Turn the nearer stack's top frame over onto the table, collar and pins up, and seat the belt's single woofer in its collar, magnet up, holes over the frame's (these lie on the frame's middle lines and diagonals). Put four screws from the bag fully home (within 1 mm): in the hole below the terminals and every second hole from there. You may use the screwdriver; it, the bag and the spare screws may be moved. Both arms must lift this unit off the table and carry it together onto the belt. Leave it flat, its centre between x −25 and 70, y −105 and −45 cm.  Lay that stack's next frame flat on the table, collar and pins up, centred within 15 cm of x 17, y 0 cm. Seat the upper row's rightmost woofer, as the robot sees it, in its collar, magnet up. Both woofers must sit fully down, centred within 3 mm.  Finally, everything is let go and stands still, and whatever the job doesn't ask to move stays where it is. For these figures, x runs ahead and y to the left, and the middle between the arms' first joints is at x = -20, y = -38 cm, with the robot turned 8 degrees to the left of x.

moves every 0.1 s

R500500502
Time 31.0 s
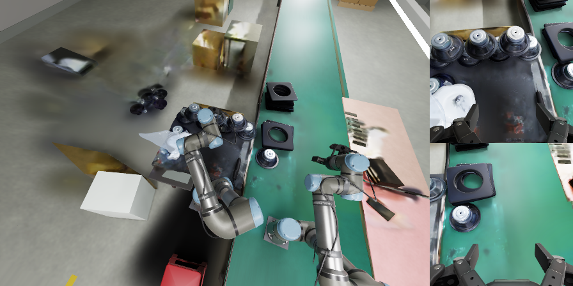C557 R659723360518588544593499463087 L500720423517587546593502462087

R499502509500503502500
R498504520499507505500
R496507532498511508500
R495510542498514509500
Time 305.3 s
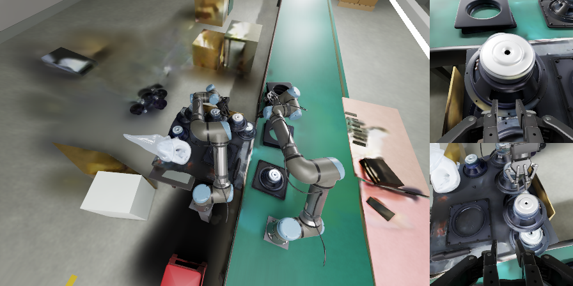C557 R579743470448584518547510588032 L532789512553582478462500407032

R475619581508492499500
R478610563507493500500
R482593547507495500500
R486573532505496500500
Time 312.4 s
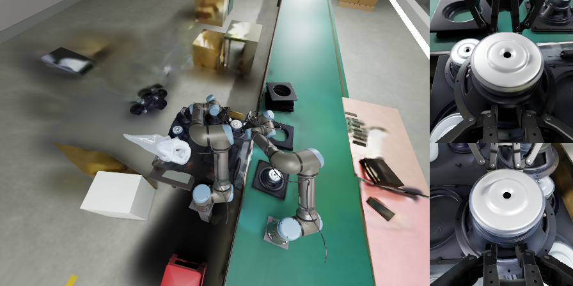C557 R559794475447582521538501593032 L533794486554581477461499408032

R493496484501501500500 L495500484
R493495485 L495500484
R494495485 L495500484
R494496485 L496500484
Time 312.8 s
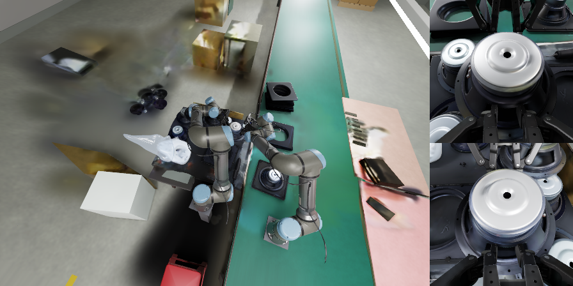C557 R557795469448583521539501592032 L531794480554581477461499408032

R494496485 L496500484
R495496490 L497500488
R494496490 L495500488
R493496489 L494501488
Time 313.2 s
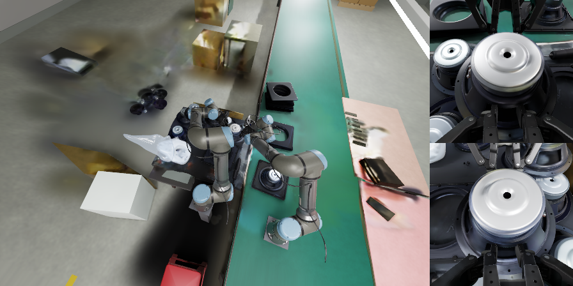C557 R556795465448583521539501592032 L530795476554581477461500408032

R491497486 L493502484
R491497486 L493502485
R491498486 L493502485
R491498486 L493502485
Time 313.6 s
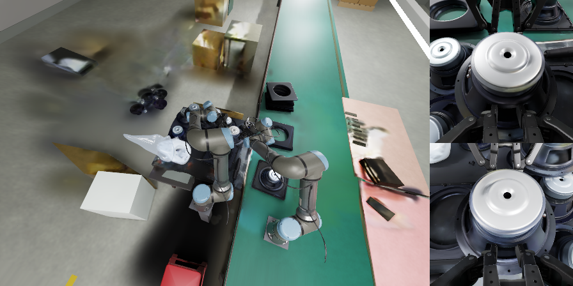C557 R553796459448583521539501592032 L527796470554581477461499408032

R492498486 L493502485
R494497491 L496500490
R493497492 L495502491
R491499493500500500500 L493503491
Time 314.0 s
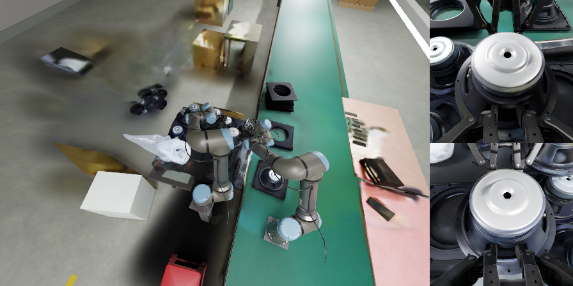C557 R551797456448583521539501592032 L525797467554581477461500408032

R488501489 L490505487
R488501489 L490504487
R488500488 L490505487
R488500489 L490505487
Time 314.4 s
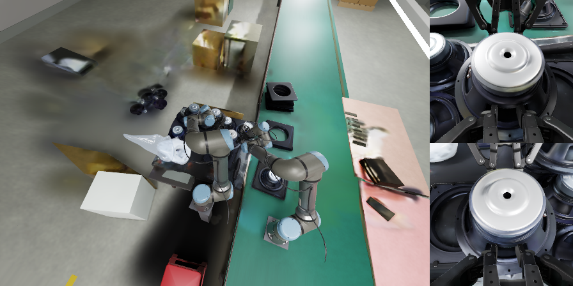C557 R548799452448583521539501592032 L522798463554581477461500408032

R488500489 L490505487
R491499493 L493503491
R491499492 L493503491
R491499492 L493504490
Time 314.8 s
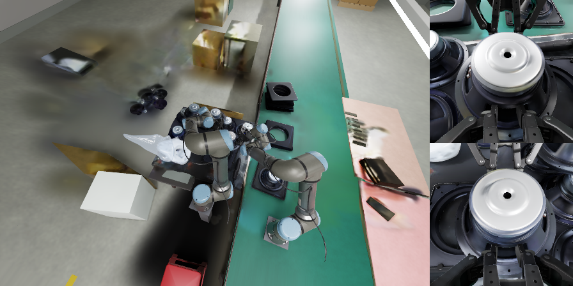C557 R544800448448583521539501592032 L519800459554581477461500408032

R488501488 L490505487500501499500
R488500489 L490505488
R488501489501500500500 L490505487
R489501489 L490505487
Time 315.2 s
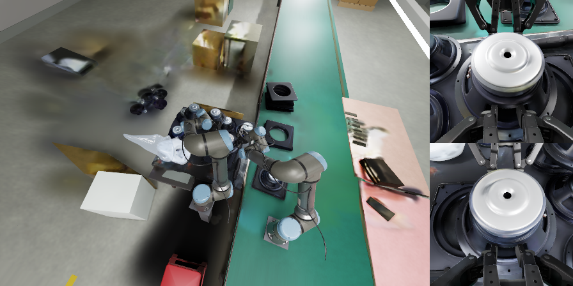C557 R541802443449583521539501592032 L515802455554581477461500408032

R488501489 L490505487
R491499493 L493504491
R491499493 L493504491
R491499492 L493504490
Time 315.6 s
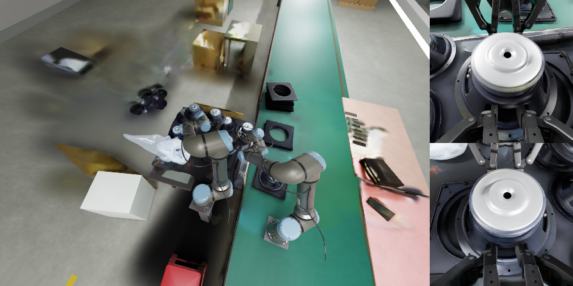C557 R538804441449583521539501592032 L513803452554581477461500408032

R488501488 L490505487
R488501489 L490505487
R488501489 L490505488
R489500490501501500500 L491505489
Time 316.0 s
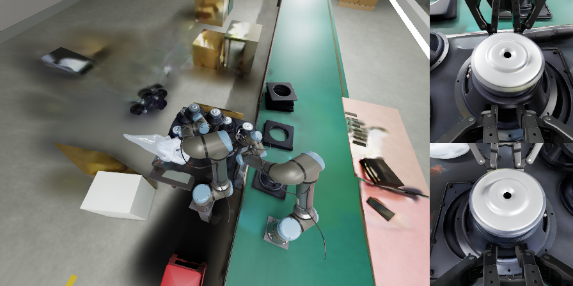C557 R535806436449583521539501592032 L509805447554581477461500408032

R490499491 L492505490
R491499492 L493504490
R494498495 L496502493
R494498496 L496502494
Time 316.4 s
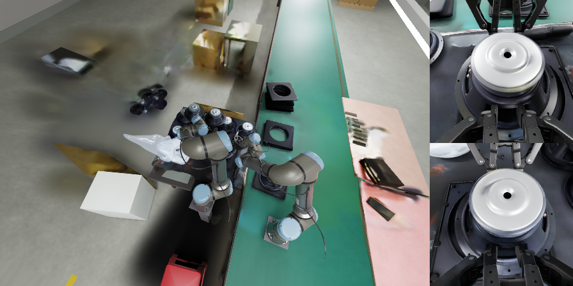C557 R532807433449584522540501592032 L506807444554581477461500408032

R494498496 L496502494
R493499495 L495503493
R494499495 L496503494
R494498496 L496503494
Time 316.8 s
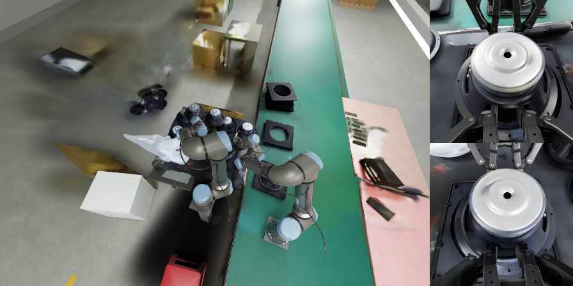C557 R531808431449583522540501592032 L505808443554581477461500408032

R494498496 L496502494
R494497497 L496501495
R495497498 L497502496
R496497498 L498502496
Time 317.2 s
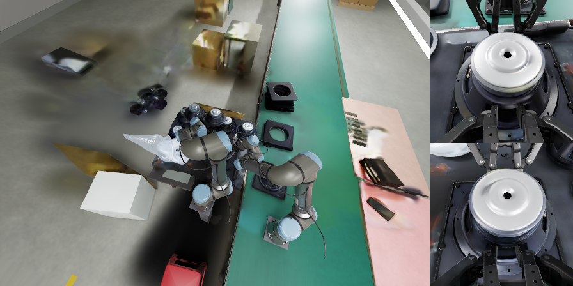C557 R529809430449584522540501592032 L503809441554581477461500408032

R496497498 L498502496
R496497498 L498501496
R496497498 L498501497
R497497499 L498501497
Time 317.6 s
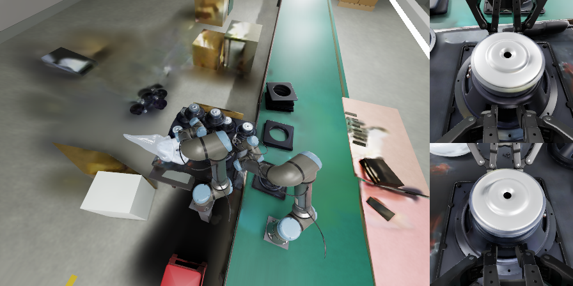C557 R528809429449583522540500592032 L503809440554581477461500408032

R497497499 L498501497
R496497499 L498501497
R496497499 L499501497
R497497499 L499501497
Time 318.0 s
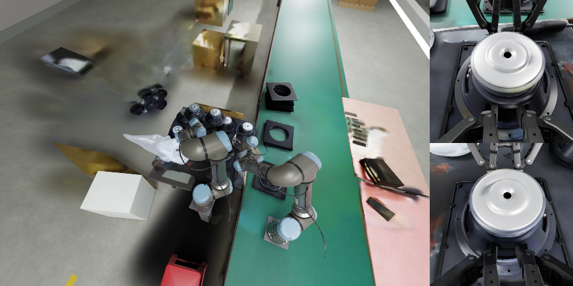C557 R528810428449583522540500592032 L502810439554581477461500408032

R497497499 L499500497
R497497499 L498501497
R496497499 L498501497
R497497498 L498501497
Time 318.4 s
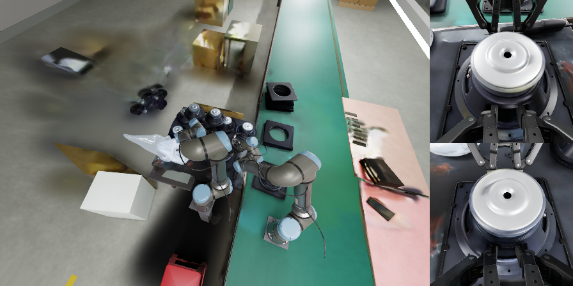C557 R527810427449583522540500592032 L501810439554581477461500408032

R497497499 L499501497
R498497499 L499500498
R498496501
R498496501
R498496501
R498496501
R498497501
R499497501
R499497501
R499497501
R499497501
R499497501
R499497501
R499497501
R499498501500500499500 L501503499499501498500
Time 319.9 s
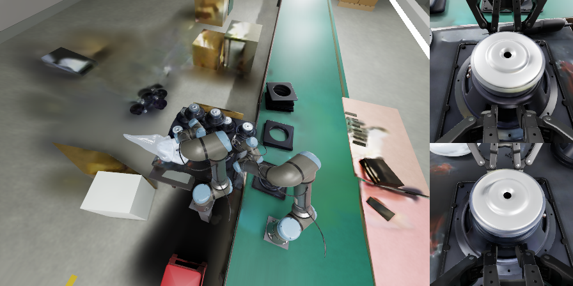C557 R527810427449583522540500592032 L501810438554581477461500408032

R500499501499500498500 L502505499498501497500
L502505499498501497500
R499497501 L501502499
R499498501 L501502499
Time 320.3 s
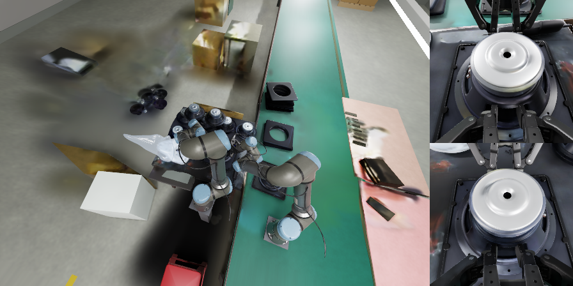C557 R527811427451585521540501592032 L501812438556579475460500408032

R499500501 L501504499
R499502501 L501505500
R499504501 L501506499
R499504501 L501506499
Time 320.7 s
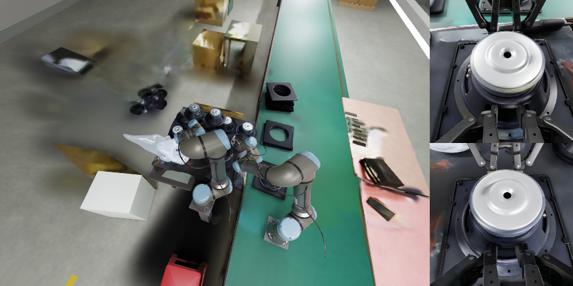C557 R527812427451585521540501592032 L501813438556579475460500408032

R499505501 L501507499
R499504501 L501506499
R499505500 L501506498
R499504500 L501506498
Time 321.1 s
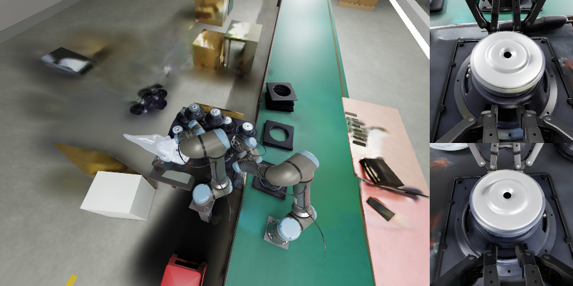C557 R527814427451585521540501592032 L501815438556579475460500408032

R500505500 L501507498
R500503500 L500505499
R501502500 L499503500
R502501500 L498501501
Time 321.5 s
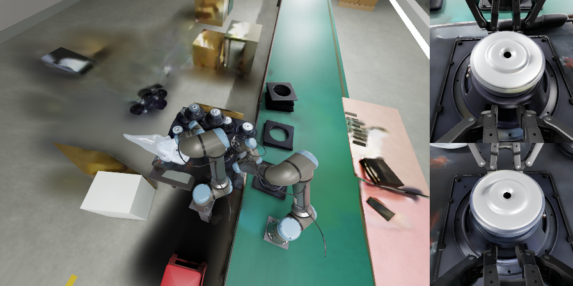C557 R527815427451585521540501592032 L501816438556579475460500409032

R503502499 L497501501
R506497498 L494496502
R508491497 L492491503
R509489497 L491489504
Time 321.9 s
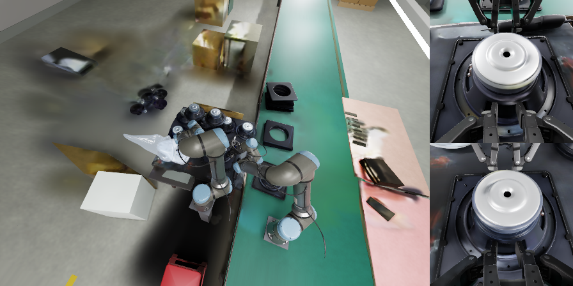C557 R528813426451584521540500592032 L499815439556579475460499408032

R509488497 L491489504
R509488497 L490489504
R509488498 L491489504
R506487499500500500540 L494487503500500501540
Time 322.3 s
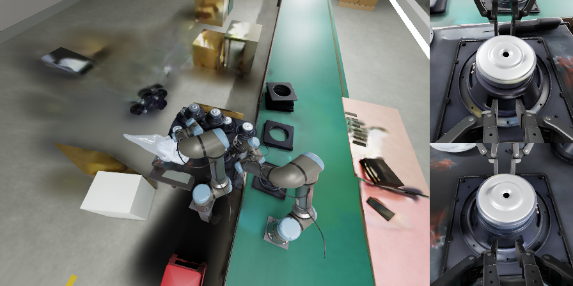C557 R530810425451584521540500592032 L497811440556579475460499408032

R504486499500500499540 L496486502500500501540
R503483499500500499540 L497483502500500500540
R503483500500500500540 L497483502501500500540
R502483500500500500527 L497483502501500500531
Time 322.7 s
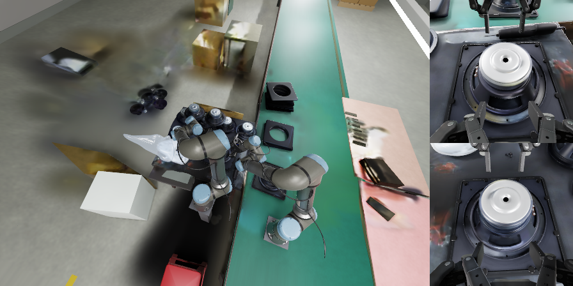C557 R532804424451585521540500592080 L496805440556579475460500409075

R502488500500500500514 L498489501501500500519
R503488500 L498489501500500500507
R502487500 L497488501
R503482500 L497483502
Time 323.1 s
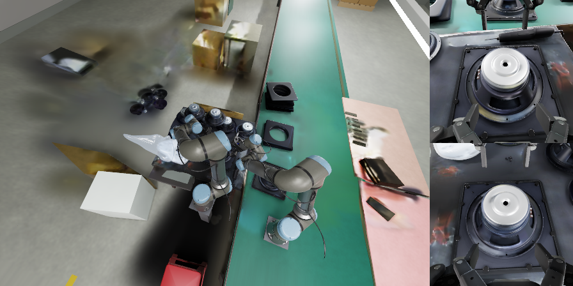C557 R532799424451585521540500592087 L495801441556579475460500408087

R503482500 L496483501
R503483499 L497483501
R502489500 L497489501
R502494501 L498495501
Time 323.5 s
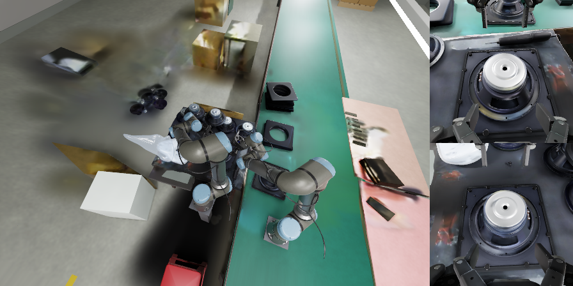C557 R532794424451585521540500592087 L495796441556579475460500408087

R502499501
hold
hold
hold
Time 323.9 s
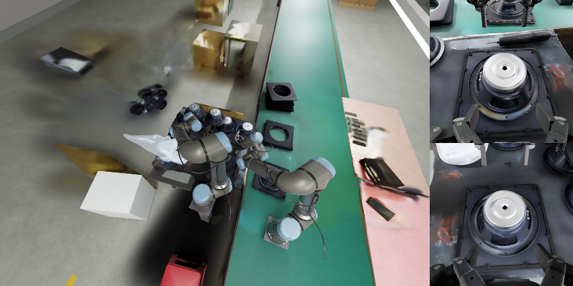C557 R533794424451585521540500592087 L495796441556579475460500408087

hold
hold
hold
hold
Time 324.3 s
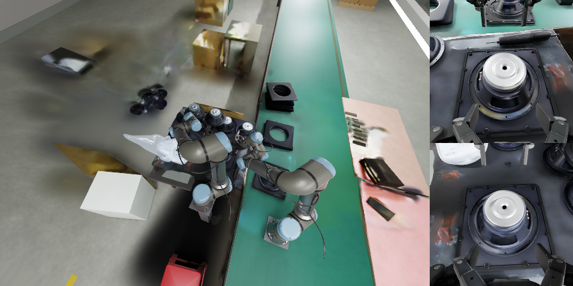C557 R533794424451585521540500592087 L494796441556579475460500408087

hold
hold
hold
hold
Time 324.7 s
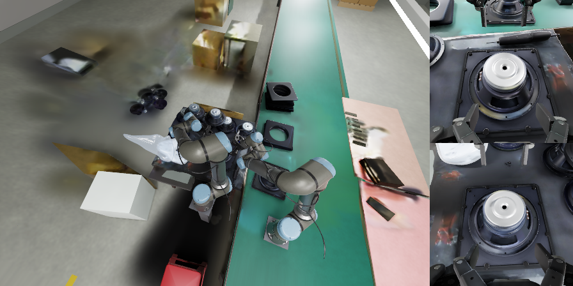C557 R533794424451585521540500592087 L494796441556579475460500408087

done
